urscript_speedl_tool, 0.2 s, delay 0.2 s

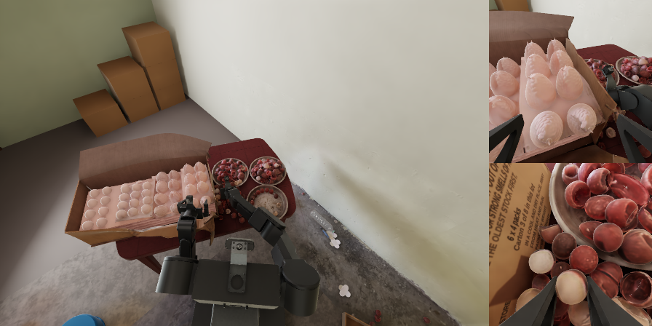R -117 1159 693, -38 74 55, 91 21 35, 31. L -232 920 493, 5 36 93, 100 -1 -5, 99. Camera 1204, 1 78 63, 100 -1 0

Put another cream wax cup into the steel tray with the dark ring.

speedl(in_tool([0.067, 0.000, -0.051, -0.02, 0.00, 0.01]), a=5) # right
rq_move(188) # right
speedl(in_tool([0.000, 0.000, 0.000, 0.00, 0.00, 0.00]), a=5) # left
rq_move(2) # left
